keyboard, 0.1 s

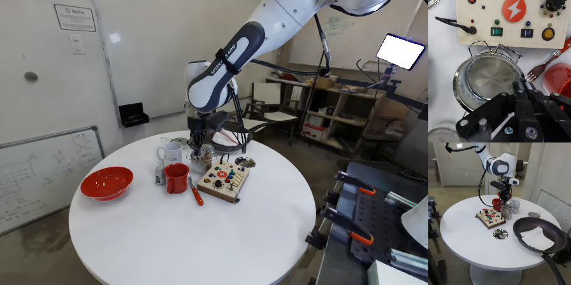R -48 397 649, 1 100 -1, -40 -1 -92, 4. Camera 498, 2 47 88, 100 -5 0

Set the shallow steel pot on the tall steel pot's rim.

> x4
